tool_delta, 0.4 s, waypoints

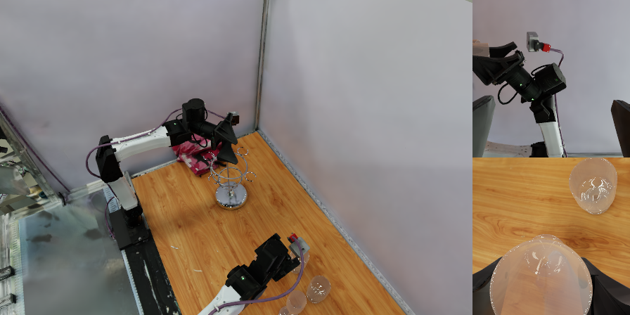R 131 926 384, 51 56 65, 62 28 -73, 54. L -2 735 658, 88 2 -47, 2 -100 0, 92. Camera 1174, 0 76 65, 100 0 0

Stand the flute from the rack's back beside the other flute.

R455529523488487467460 L501498500501501501501
